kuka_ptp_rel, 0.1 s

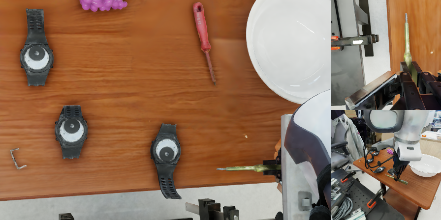R joints 38 26 -58 -138 48 138 33, 434 -158 56, -2 15 -99, 100 -2 -2, 12. Camera 445 198 719, 11 -27 -96, -3 -96 27

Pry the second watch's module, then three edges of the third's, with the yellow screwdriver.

PTP_REL {A1 -2.32, A2 0.90, A3 1.47, A4 0.88, A5 1.14, A6 -1.51, A7 -1.35}
GRIP(0.3)
